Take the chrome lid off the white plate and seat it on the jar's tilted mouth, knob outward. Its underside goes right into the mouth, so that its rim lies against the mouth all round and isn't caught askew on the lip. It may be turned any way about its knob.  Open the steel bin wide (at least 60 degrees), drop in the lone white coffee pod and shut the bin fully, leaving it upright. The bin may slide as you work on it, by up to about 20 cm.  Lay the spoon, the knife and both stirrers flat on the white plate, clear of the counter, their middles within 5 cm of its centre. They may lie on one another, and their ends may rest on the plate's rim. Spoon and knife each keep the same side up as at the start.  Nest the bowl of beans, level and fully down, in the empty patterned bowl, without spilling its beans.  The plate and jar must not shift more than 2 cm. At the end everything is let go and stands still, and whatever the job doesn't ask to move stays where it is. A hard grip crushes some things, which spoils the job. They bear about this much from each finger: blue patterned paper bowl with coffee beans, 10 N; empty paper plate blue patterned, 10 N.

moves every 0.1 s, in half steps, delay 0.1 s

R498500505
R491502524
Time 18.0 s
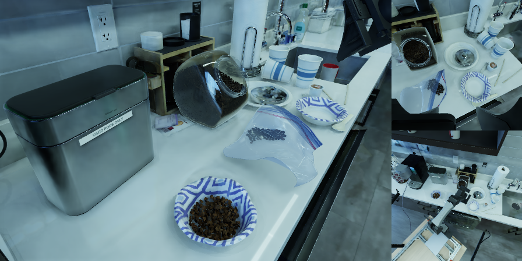C533 R587540390467567567588496547074

R480506553498502501500
R468520586495504498500
R460544612489506496500
R457562629488506497500
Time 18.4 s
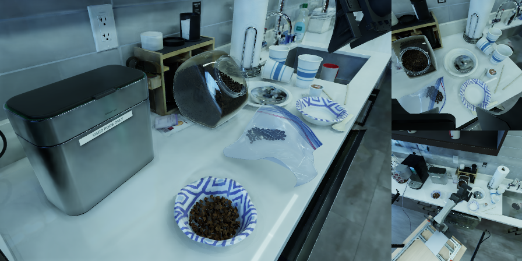C533 R583538398467565569589496546074

R458574641489508496500
R460586647490508498500
R462600646488508499500
R468614639488508499500
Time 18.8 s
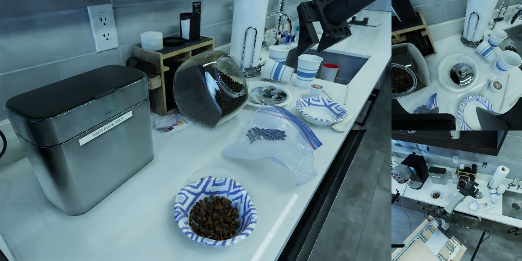C533 R576547422470567568590496543074

R474622628488506499500
R479624610488506499500
R485616590489506500500
R488598567489504500500
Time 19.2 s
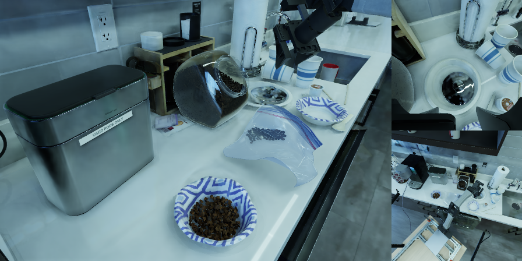C533 R572564443474569567592496540074

R493574543492504501500
R495548522494502501500
R498534510495502502500
R499528507495502502500
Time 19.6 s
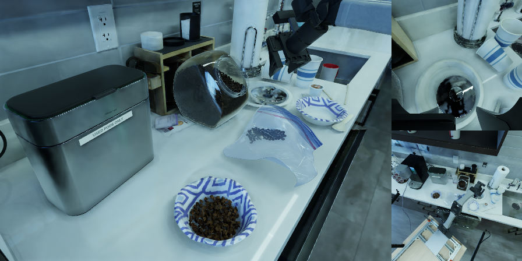C533 R571571450475570567592496539074

R500532504492502501500
R499534503492502501500
R499534503492502501500
R500538500491502500500
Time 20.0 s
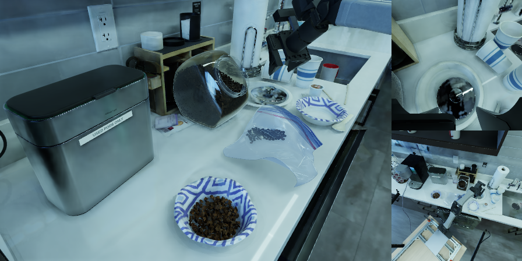C533 R570571450474569567592497539074

R500532500491502500500
R500518500
R499504498
R500492500
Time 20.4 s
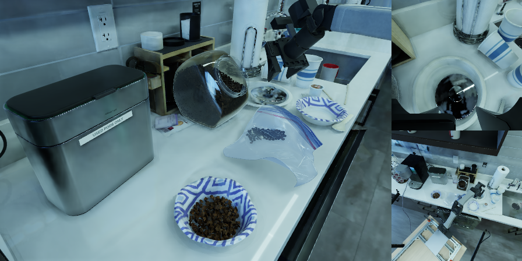C533 R570576450475573564593498538074

R500488500
R500488500
R500490500
R500492500
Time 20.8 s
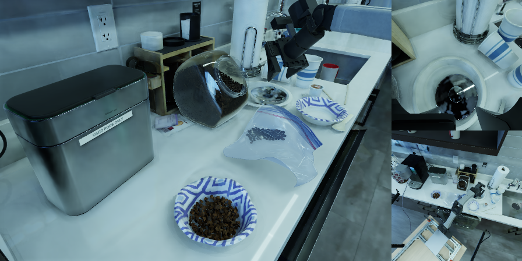C533 R570576450475572564593499538074

R502494499
R502494499
hold
hold
